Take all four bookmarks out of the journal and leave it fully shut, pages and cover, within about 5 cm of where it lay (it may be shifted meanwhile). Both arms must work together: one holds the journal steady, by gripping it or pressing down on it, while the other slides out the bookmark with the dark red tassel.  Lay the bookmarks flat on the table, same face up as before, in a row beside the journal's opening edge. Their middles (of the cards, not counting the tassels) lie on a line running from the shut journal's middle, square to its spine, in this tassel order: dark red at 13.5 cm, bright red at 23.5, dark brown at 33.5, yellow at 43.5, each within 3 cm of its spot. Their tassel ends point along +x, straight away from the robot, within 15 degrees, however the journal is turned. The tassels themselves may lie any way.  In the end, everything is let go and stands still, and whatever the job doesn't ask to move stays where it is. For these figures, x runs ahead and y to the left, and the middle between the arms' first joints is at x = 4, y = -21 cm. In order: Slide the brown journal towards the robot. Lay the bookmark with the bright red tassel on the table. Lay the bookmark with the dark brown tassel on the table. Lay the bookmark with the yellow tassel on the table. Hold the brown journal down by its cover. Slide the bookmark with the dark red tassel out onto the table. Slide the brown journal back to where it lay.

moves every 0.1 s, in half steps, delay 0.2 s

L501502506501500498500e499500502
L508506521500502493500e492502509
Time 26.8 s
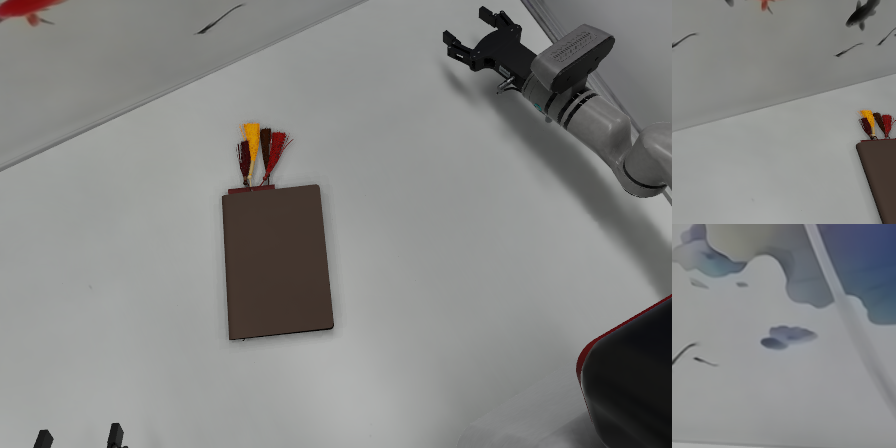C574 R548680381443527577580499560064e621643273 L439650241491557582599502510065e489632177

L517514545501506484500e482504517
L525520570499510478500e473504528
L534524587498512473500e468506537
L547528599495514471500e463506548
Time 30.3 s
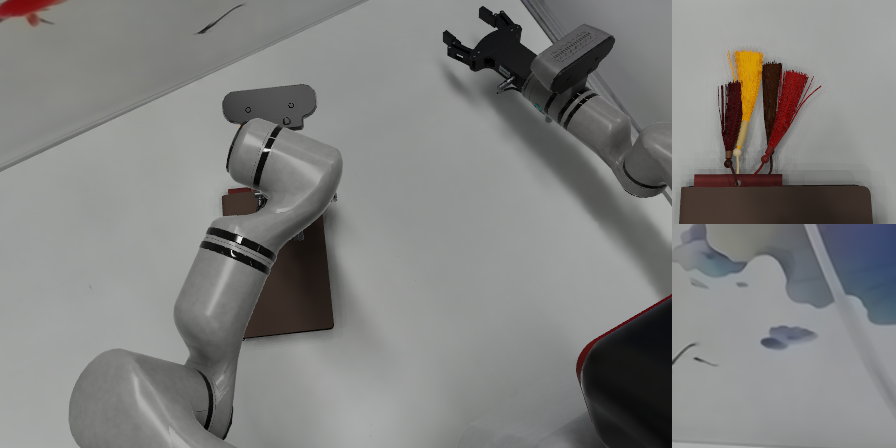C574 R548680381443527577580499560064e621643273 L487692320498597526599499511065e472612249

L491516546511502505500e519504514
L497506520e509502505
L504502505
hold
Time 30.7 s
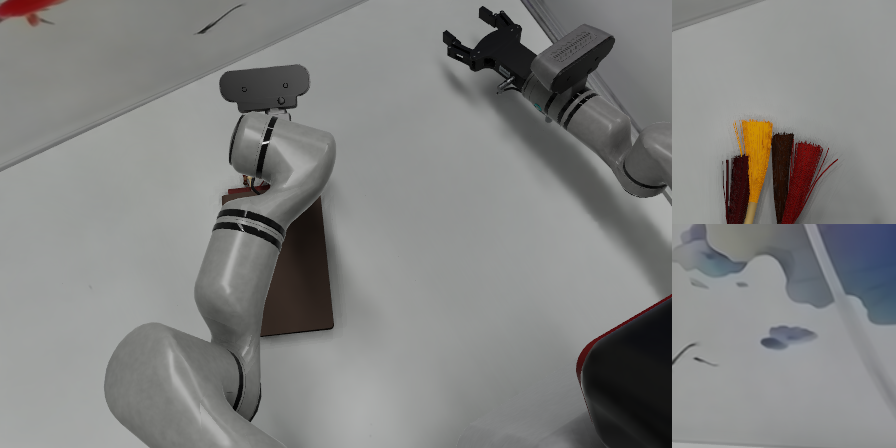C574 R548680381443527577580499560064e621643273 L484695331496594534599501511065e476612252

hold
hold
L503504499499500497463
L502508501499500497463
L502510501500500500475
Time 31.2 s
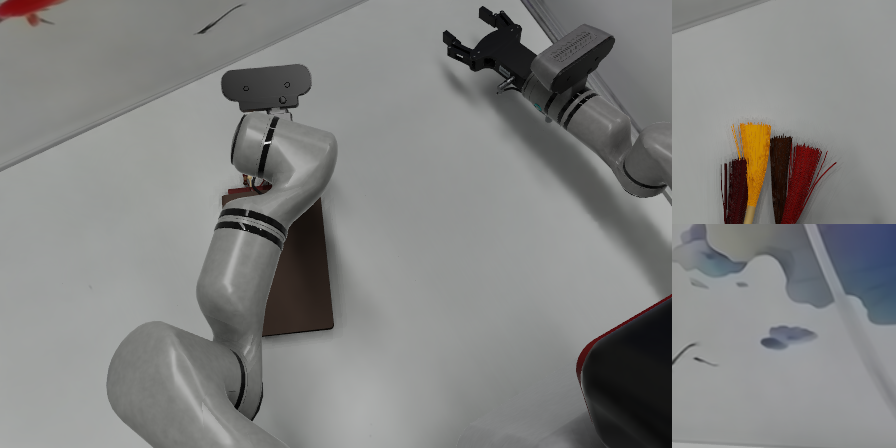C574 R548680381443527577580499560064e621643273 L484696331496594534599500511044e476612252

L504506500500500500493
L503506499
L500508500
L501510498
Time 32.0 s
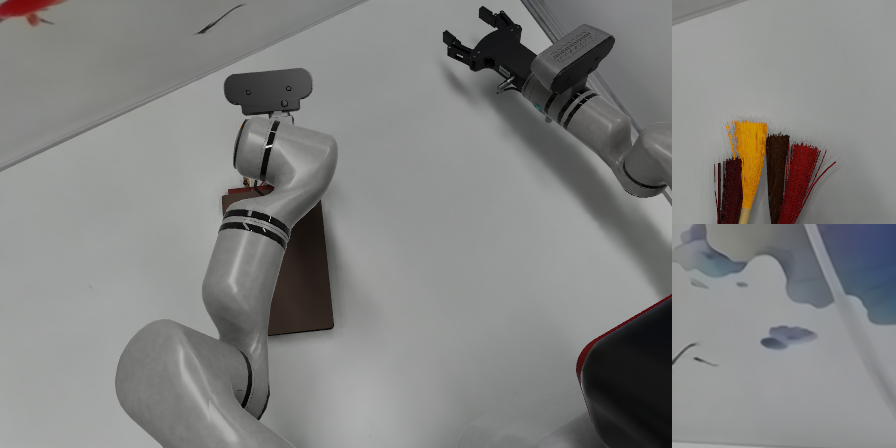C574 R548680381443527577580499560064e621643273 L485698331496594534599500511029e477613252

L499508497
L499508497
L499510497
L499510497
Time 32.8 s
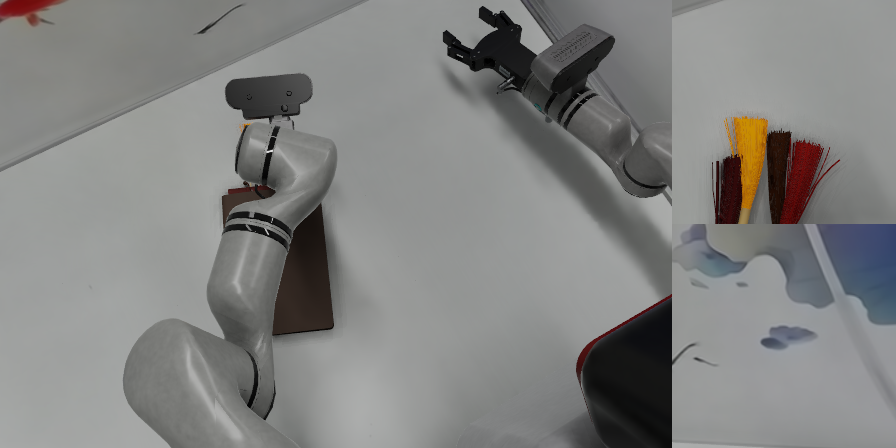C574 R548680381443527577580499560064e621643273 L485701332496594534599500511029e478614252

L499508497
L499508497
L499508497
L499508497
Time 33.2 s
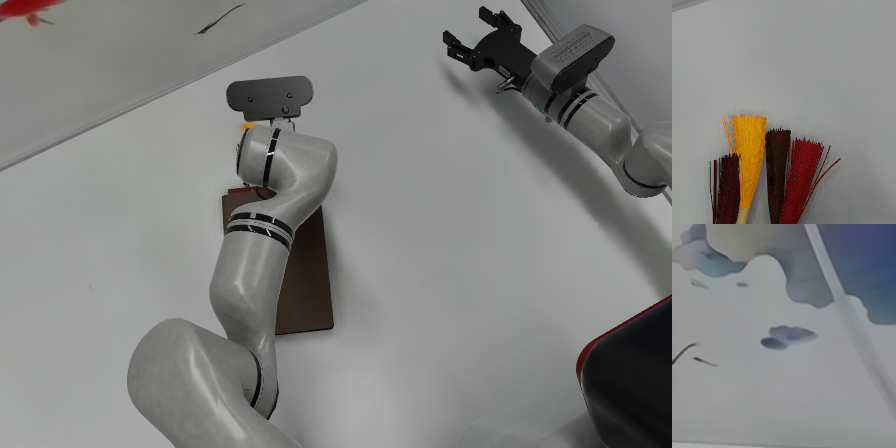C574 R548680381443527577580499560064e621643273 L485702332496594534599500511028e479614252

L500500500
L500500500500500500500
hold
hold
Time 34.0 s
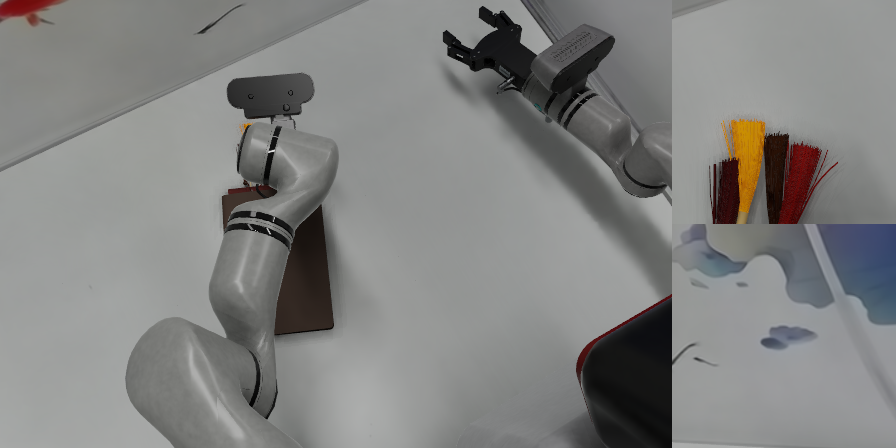C574 R548680381443527577580499560064e621643273 L485698332496594535599500510027e478614252

L471502487500496500500
L471502487
L471502487
L470500488498496499500
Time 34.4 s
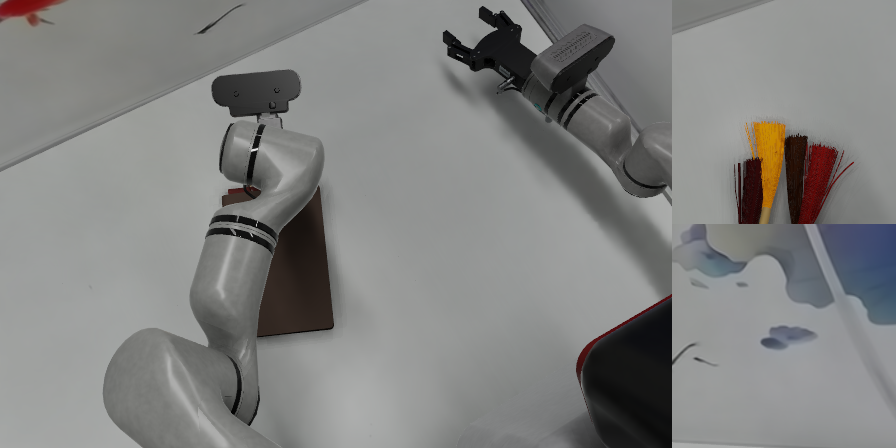C574 R548680381443527577580499560064e621643273 L480697330495594535599501511027e475613250

L471500489
L479502492
L491508488
L499512486
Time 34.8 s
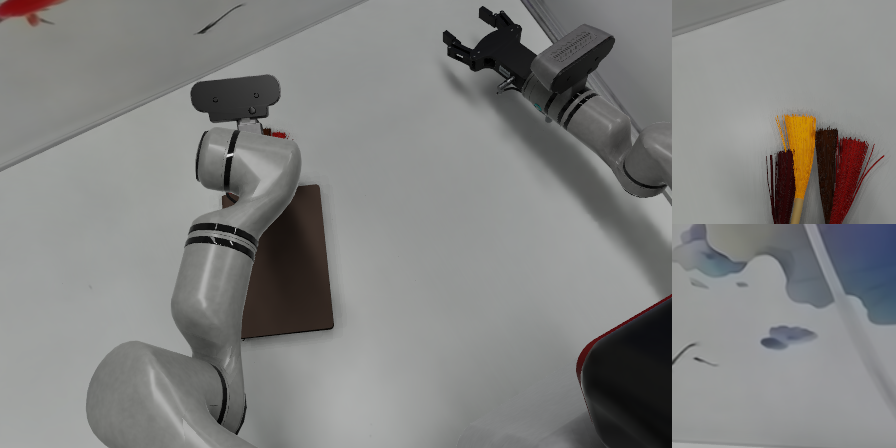C574 R548680381443527577580499560064e621643273 L475697328495594534599501513027e472613248

L499510478500498500500
L496504472
L495502466500496500500
L493504465
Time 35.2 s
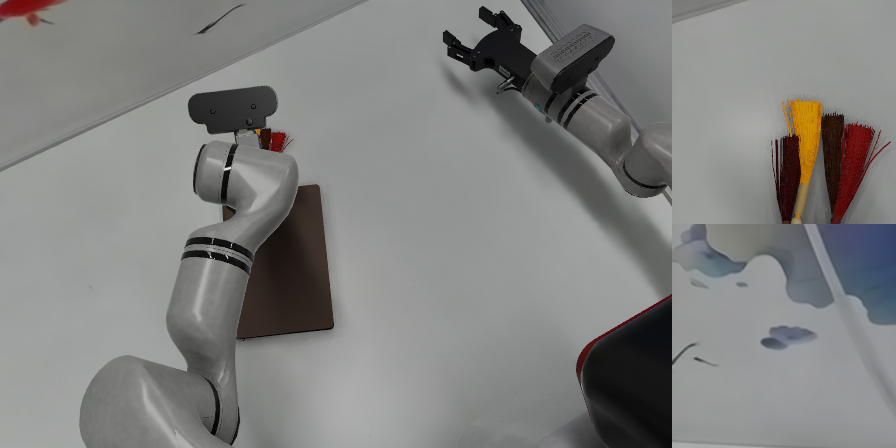C574 R548680381443527577580499560064e621643273 L475698325495594535599500513027e471615245

L495506462
L495506459497496501500
L494508468496496500500
L494508468
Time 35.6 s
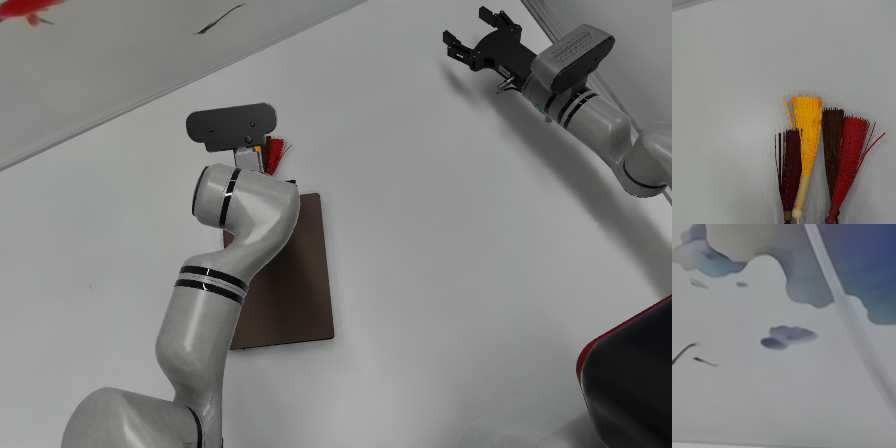C574 R548680381443527577580499560064e621643273 L475698320495593536599500516028e468616240

L497506463
L497508458496496502500
L496508457
L497508458
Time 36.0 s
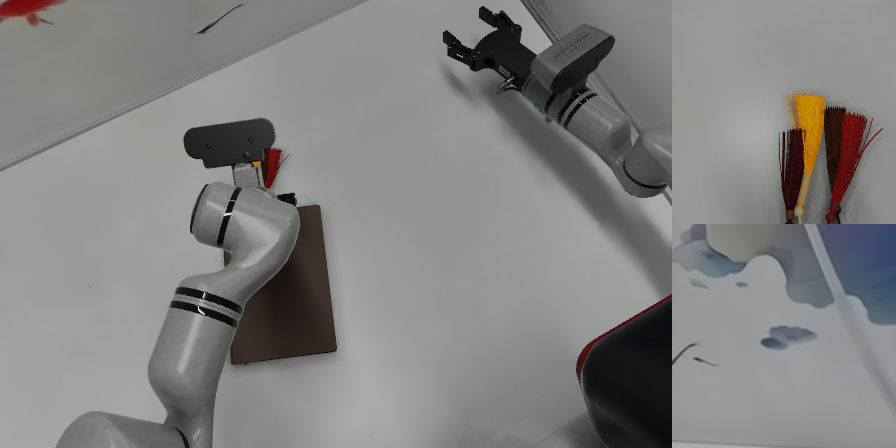C574 R548680381443527577580499560064e621643273 L475698315494593536599500517028e465618235

L495508459
L496506469496498500500
L497506467
L499506464
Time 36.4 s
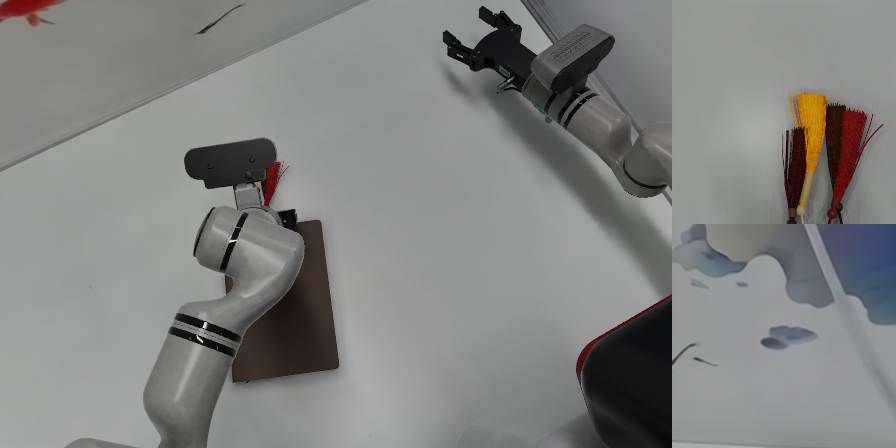C574 R548680381443527577580499560064e621643273 L475698310493593535598500517028e464619231

L497508458496496500500
L497508458
L497506458
L498506457
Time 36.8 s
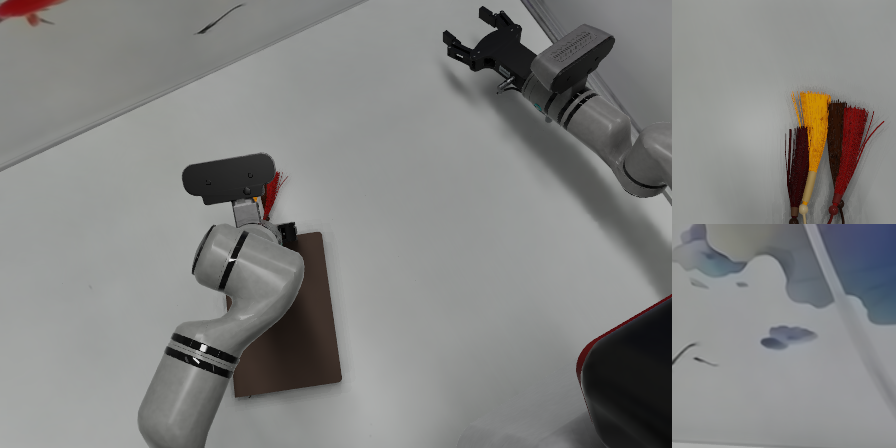C574 R548680381443527577580499560064e621643273 L475698305493594535598500519028e463619227

L497508467
L497506470497496501500
L499506464
L498508457
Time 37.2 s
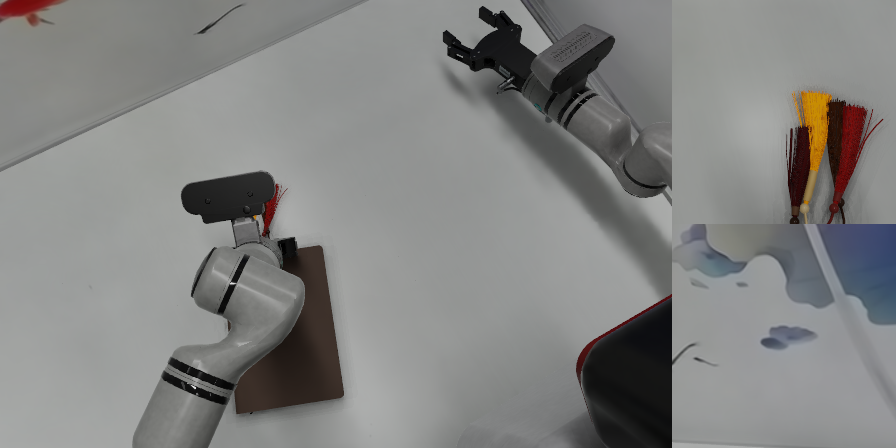C574 R548680381443527577580499560064e621643273 L476698300493593535598500520028e462620222

L498508457496498500500
L499508460
L500508462496496500500
L499506467
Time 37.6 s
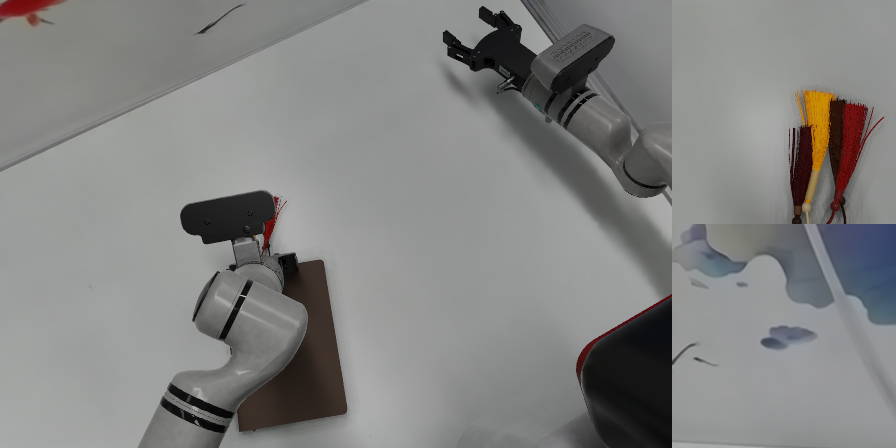C574 R548680381443527577580499560064e621643273 L476698294493594534598500521028e461620218

L492466479489496498500
L486426489482494496500
L487440506489498498500
L495480504
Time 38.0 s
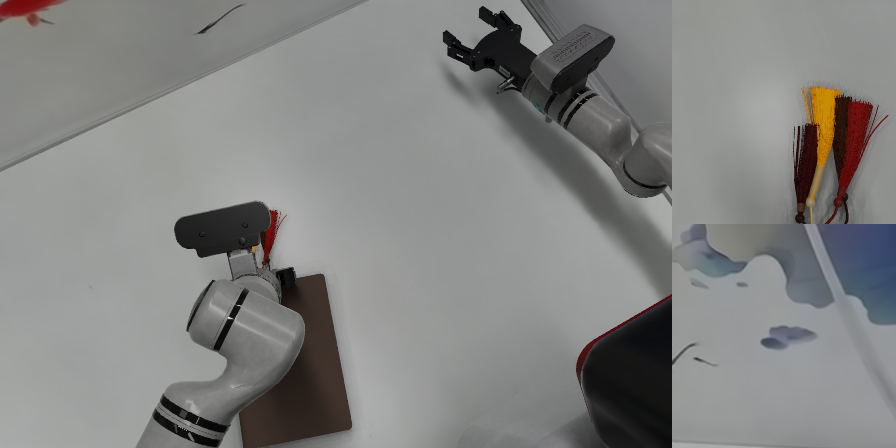C574 R548680381443527577580499560064e621643273 L475691289493596527597500524028e459618218

L500502496
hold
hold
L499510506498508499492
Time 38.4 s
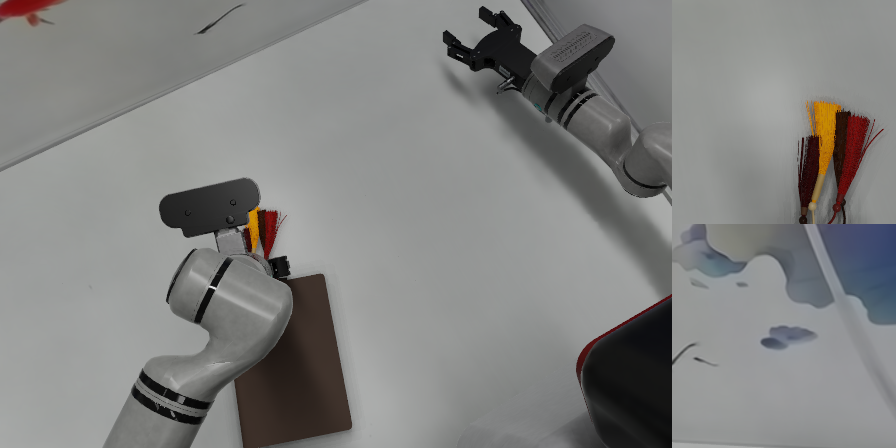C574 R548680381443527577580499560064e621643273 L474689290493596526597500524028e458615222

L499518513496516500492
L499518516496518500495
L503512514498514499500
L502514513498512499500
L503516511498512499500
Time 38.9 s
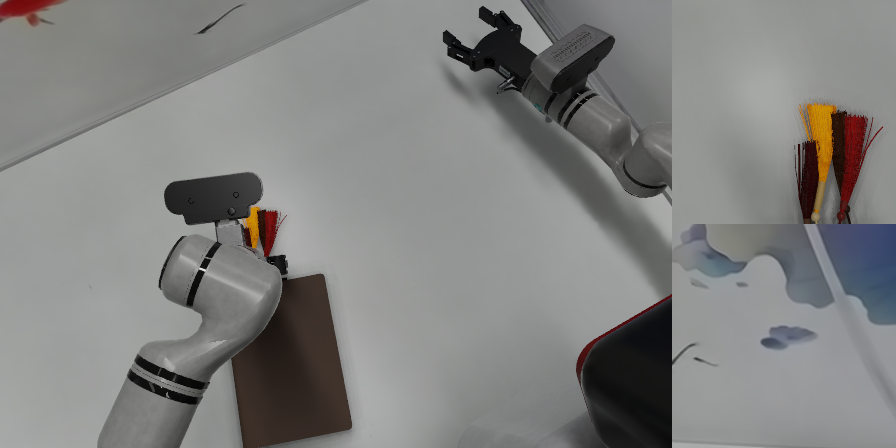C574 R548680381443527577580499560064e621643273 L473692292496597523599501513021e458614224

L504514512498512499500
L504512512498512499500
L503512511498510499500
L503510511498508499500
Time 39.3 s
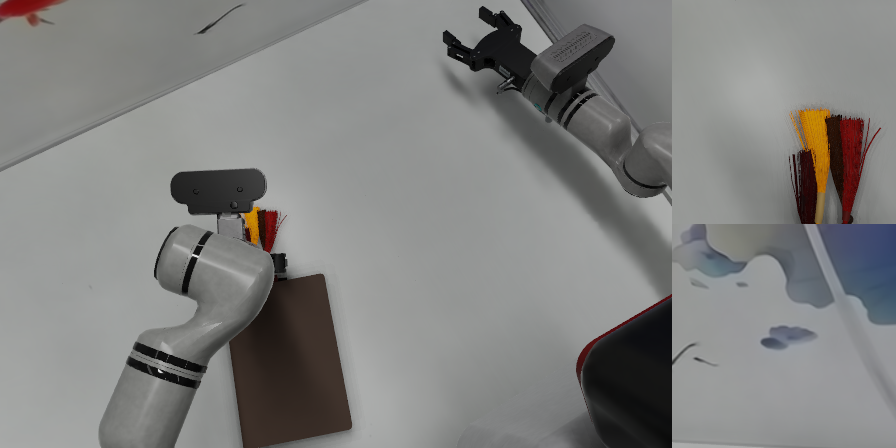C574 R548680381443527577580499560064e621643273 L473696294498598522600501503021e459614226

L503506507
L504506505
L502510504
L502510504500502500500
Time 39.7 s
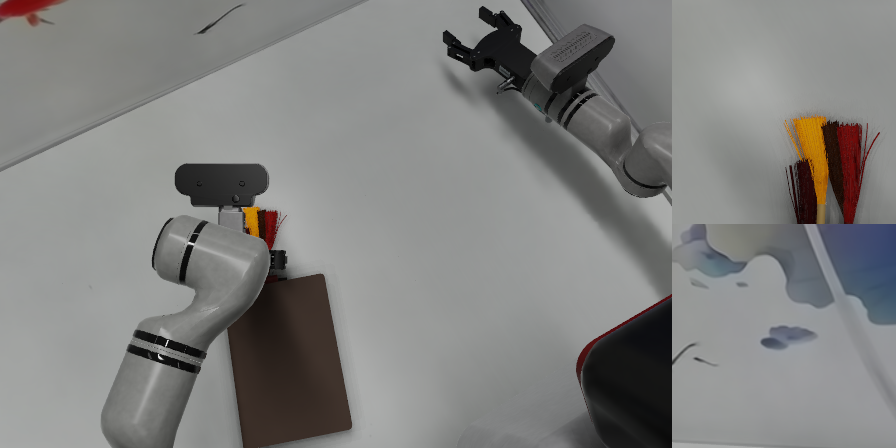C574 R548680381443527577580499560064e621643273 L473697295499598521600501500021e459614228

L501510506
L501510506
L500510504500502500500
L500508504
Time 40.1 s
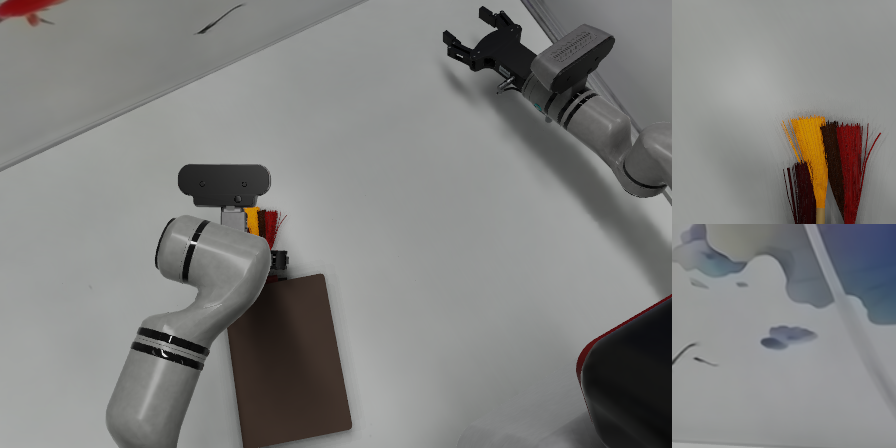C574 R548680381443527577580499560064e621643273 L473699296499598521600501500021e460615229

L501508506
L504510505501502498500
L503508502
L503508499
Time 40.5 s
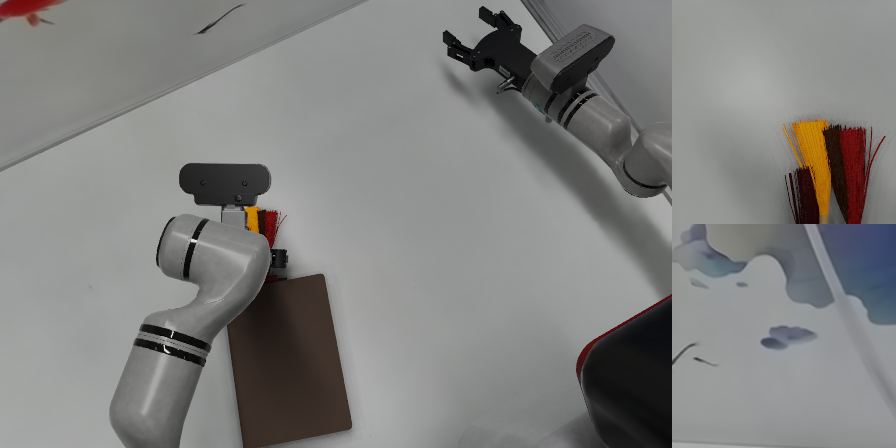C574 R548680381443527577580499560064e621643273 L473701297500598521600501498020e460615229

L503510499
L501508498500500500480
L500504500500500500480
L500502500500500500489
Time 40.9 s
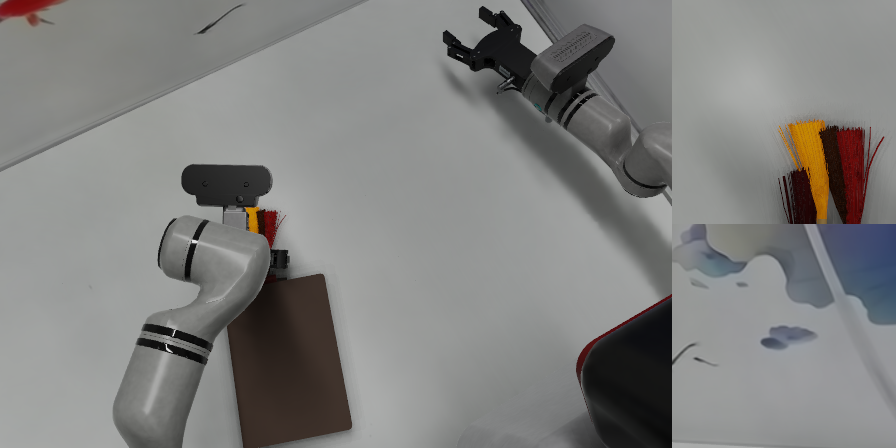C574 R548680381443527577580499560064e621643273 L474702297500598521600500498011e461616229

hold
hold
hold
hold
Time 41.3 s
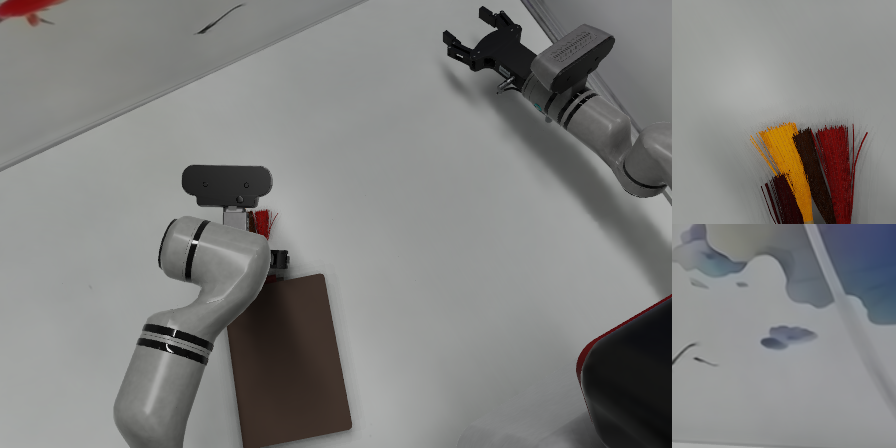C574 R548680381443527577580499560064e621643273 L474702297500598521600500498004e461616228

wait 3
L500498500510500499497
L500494500521500496497
L507496500514500497497
L516500501
L528500508
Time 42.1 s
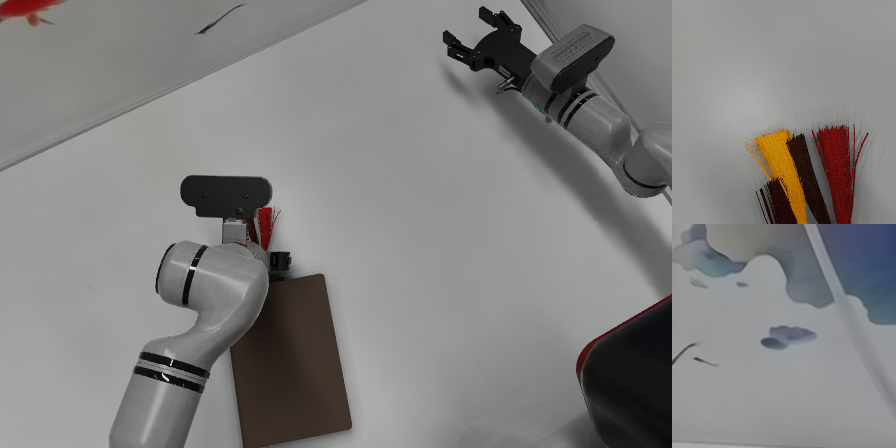C574 R548680381443527577580499560064e621643273 L474701297502595530600499498004e460617224

L532500508
L530498509500496500497
L529498511499490502497
L532498513499490502497
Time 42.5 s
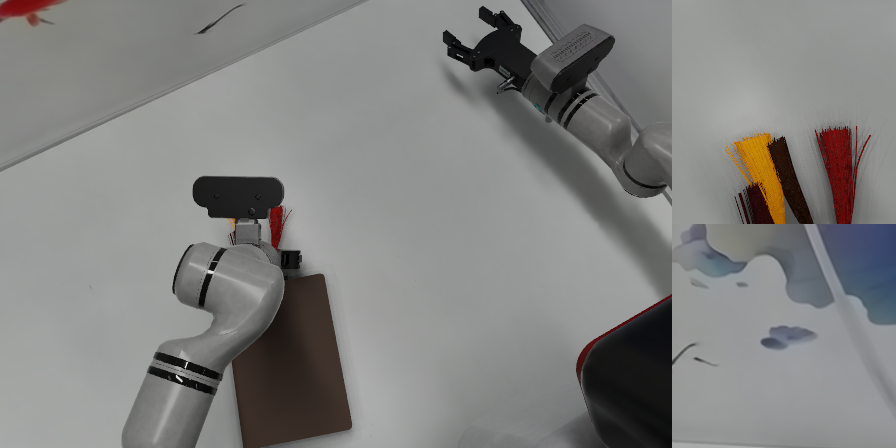C574 R548680381443527577580499560064e621643273 L480702299501596529600499502004e462619225

L532496513500492500497
L528496515500482500497
L527496517500468500497
L529496518500466500497
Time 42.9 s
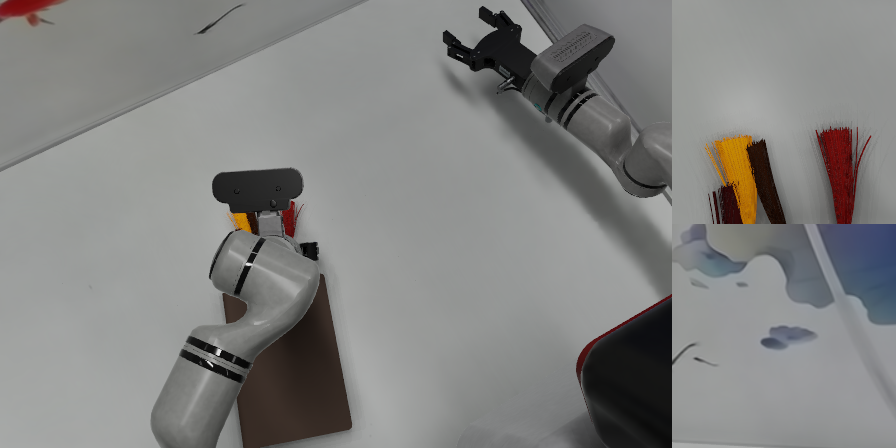C574 R548680381443527577580499560064e621643273 L484702301497596529599499512004e466621229

L524496517500466500497
L523496516500466500497
L526496516502466501497
L527494514502464501497
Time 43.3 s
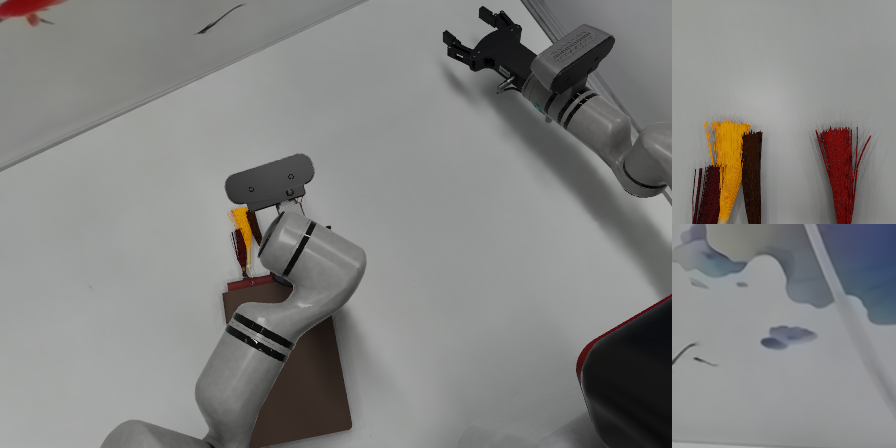C574 R548680381443527577580499560064e621643273 L489701304490596527592498539004e473625235

L525494513500464500497
L525496513499466502497
L525496513499466502497
L520494510500482500497e516488527
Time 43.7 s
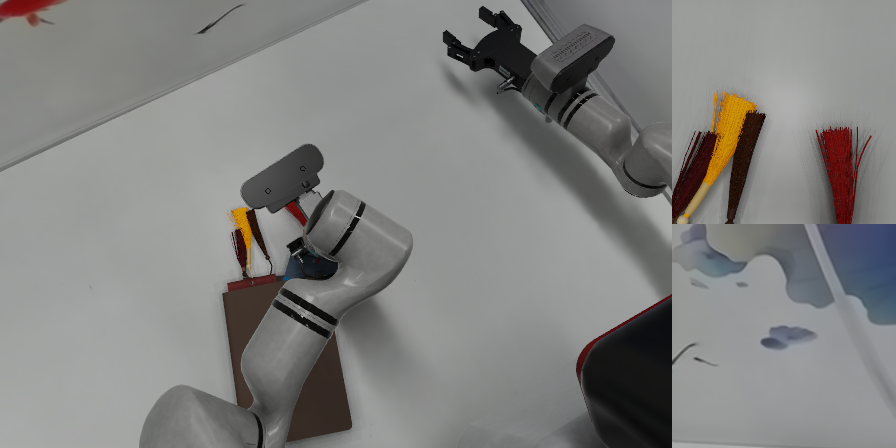C574 R548680381443527577580499560064e621643273 L493701306483596523578499563004e480626241

L509496505e497488512
L496492502500500500519
L497490501500500500519
L496464500500500500515
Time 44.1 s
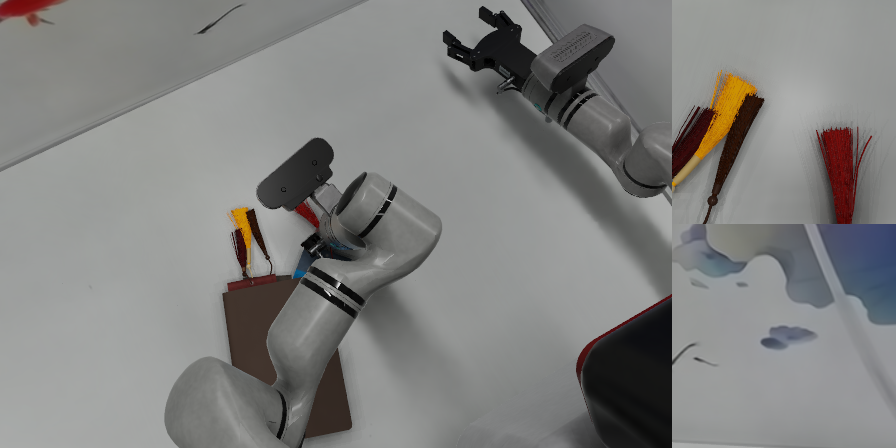C574 R548680381443527577580499560064e621643273 L495701307481596522573499569006e483625245

L495442497500502500500
L465434481500512500500e442464490
L440436461499522502500e418462466
L414440449498522503500
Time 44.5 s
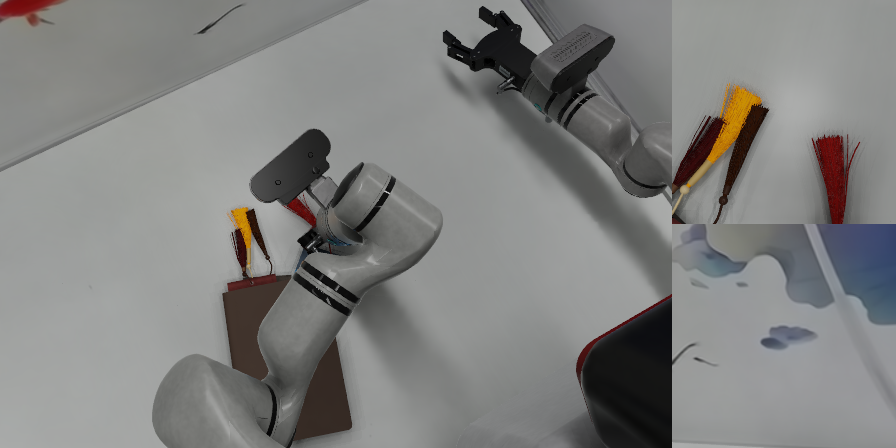C574 R548680381443527577580499560064e621643273 L495691306483596523576498565021e478622244

L416442446497522501500
L416442446497522501500
L419444445497522501500
L419444445497522501500
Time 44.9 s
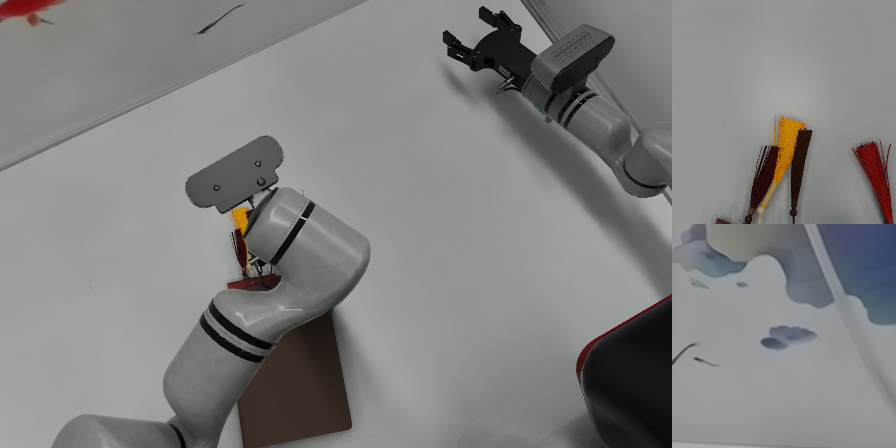C574 R548680381443527577580499560064e621643273 L479679296487596524587499550021e463614234

L420442446497522501500
L422442447497522501500
L423442446496522500500
L425444447496520500500
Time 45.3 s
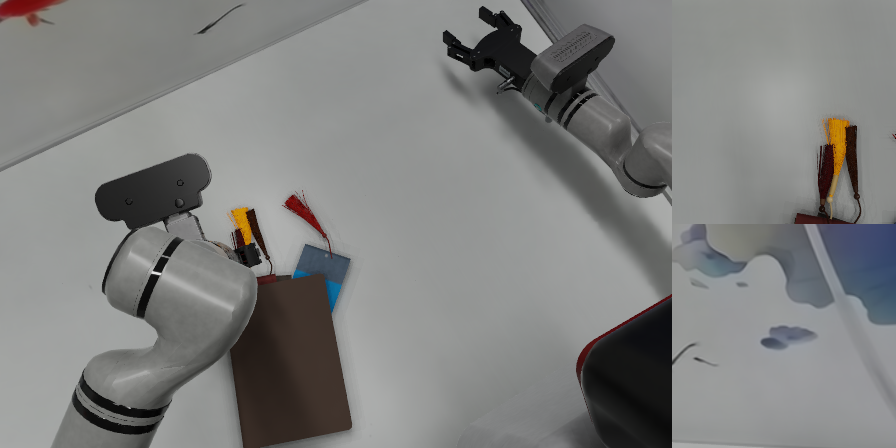C574 R548680381443527577580499560064e621643273 L464668286492597525595500532021e452605220

L428446449498518499500
L458470469500510500500
L484490488
hold
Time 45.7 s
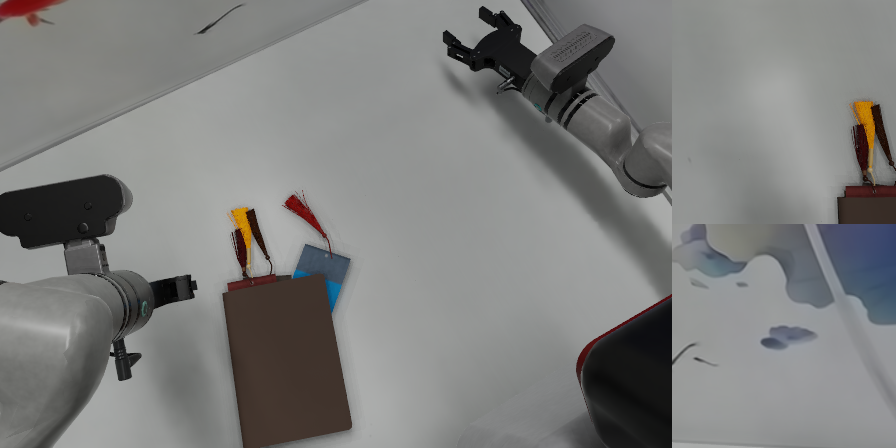C574 R548680381443527577580499560064e621643273 L451658277495597524598500520021e448597210

hold
hold
R497498501e499500502
R487490502500500504500e497500505
R470480503500498507500e494500513
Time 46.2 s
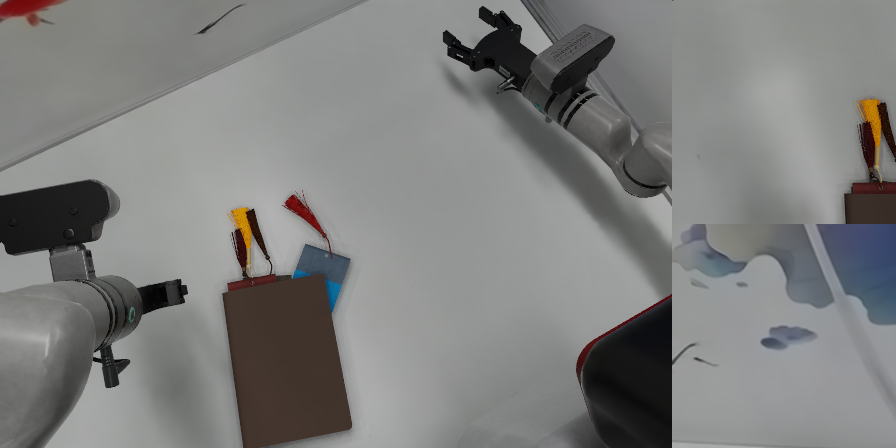C574 R548680381443527577580500559064e621643274 L451658277495597524598500520021e448596208

R455472505497498512500e490498520
R443466505496498514500e486498527
R432458503498498515500e483496532
R422454501496496518500e477494533
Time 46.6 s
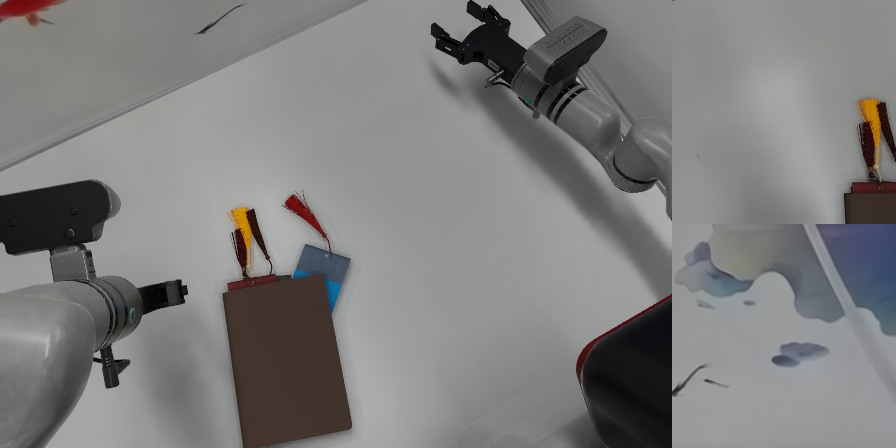C574 R540675382440524577580508560064e619642277 L451658277495597524598500520021e448596208

R412454495490496520500e474492538
R405456486488494519500e470490540
R399460478481494523500e467488543
R392466469481492516500e463484545
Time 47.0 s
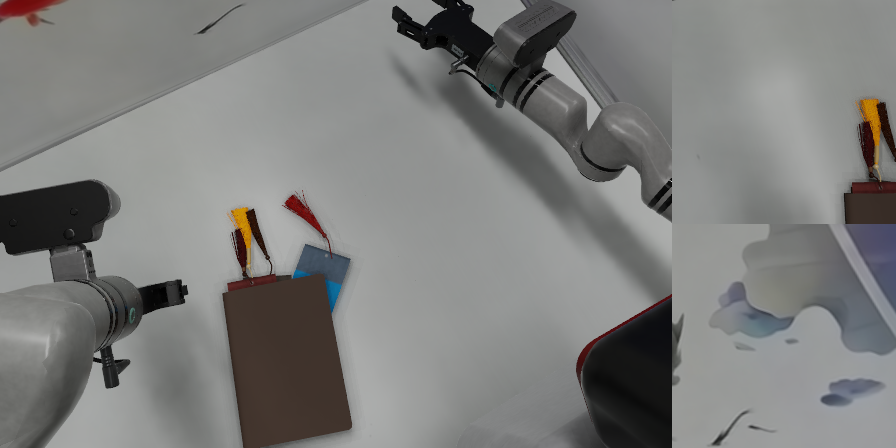C574 R523667381435520574576521561064e614641285 L451658277495597524598500520021e448596208

R390472458478490512500e459480548
R388480445475488510500e457476546
R391488433475486506500e454472544
R396500422474486500500e452468543
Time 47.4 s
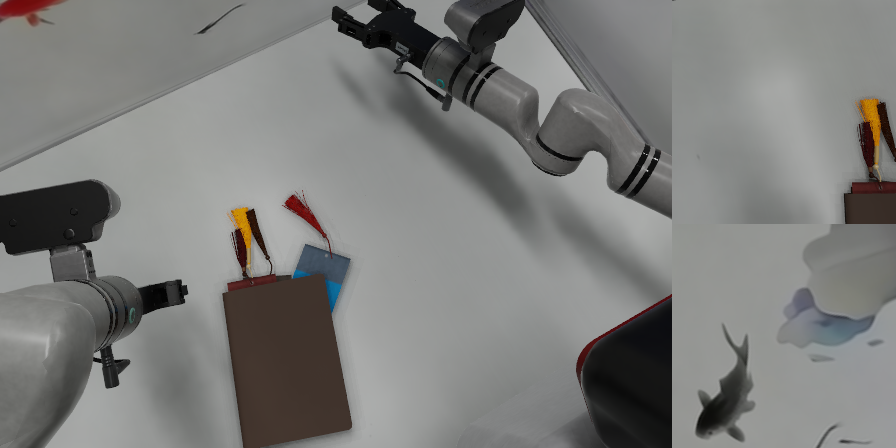C574 R498662370428526564568540561064e605636295 L451658277495597524598500520021e448596208

R405510411474484496500e449466541
R415518401476482490500e449462537
R430528396476484483500e447458533
R445534391479484477500e443456528
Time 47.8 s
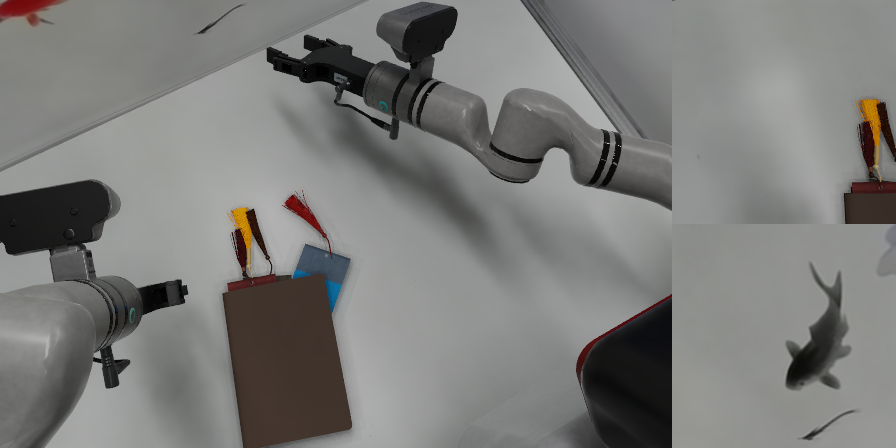C574 R481664353423538551564549560064e596630302 L451658277495597524598500520021e448596208

R461538389482482472500e445454525
R481544394484484469500e445452520
R498546400488486467500e448450515
R516546409490486466500e450452509
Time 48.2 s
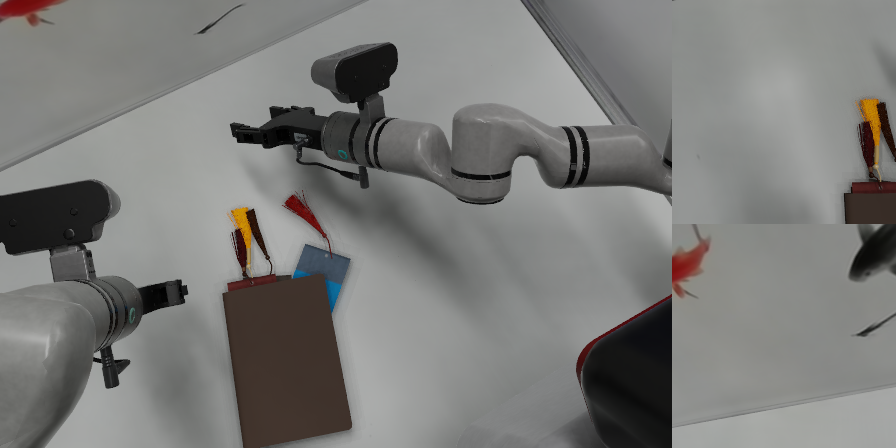C574 R473673331428559535566545560064e586621307 L451658277495597524598500520021e448596208

R529542419494488464500e454452507
R542540432497490463500e454452502
R547534442499490464500e459454498
R554528458502492466500e463458496
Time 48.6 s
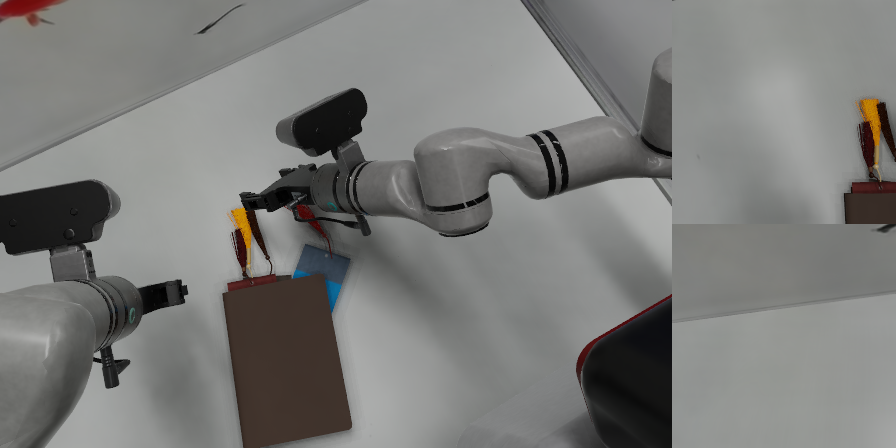C574 R479683313443578525571531564064e576612308 L451658277495597524598500520021e448596208

R555520468504494467500e466460493
R555516475504496470500e469464493
R553510483506496475500e474468493
R547506489505498480500e480472495
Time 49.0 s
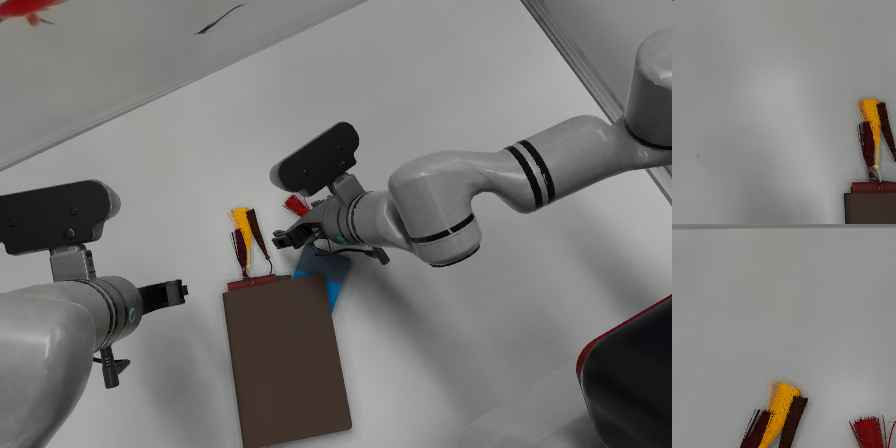C574 R492689305464590525573511568064e569604307 L451658277495597524598500520021e448596208

R536502494505498484500e483478494
R525500497503498488500e487484494
R514500499502500492500e491492495
R506498501e495496497
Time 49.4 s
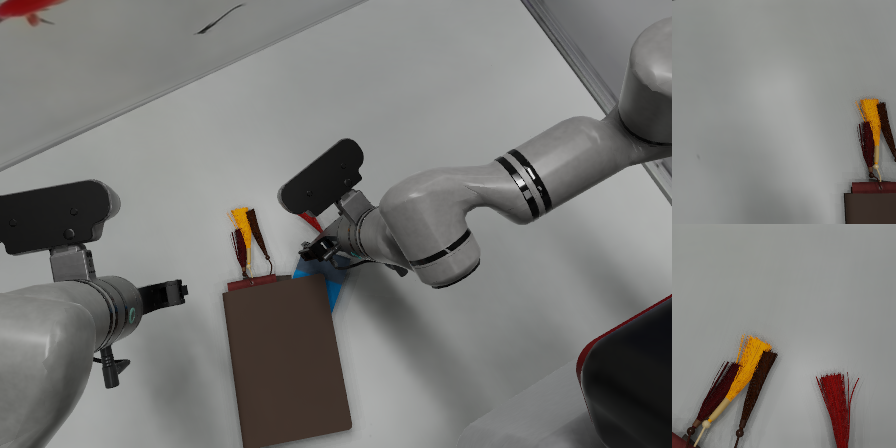C574 R499690303473593526573502569064e566600306 L451658277495597524598500520021e448596208

hold
hold
hold
hold
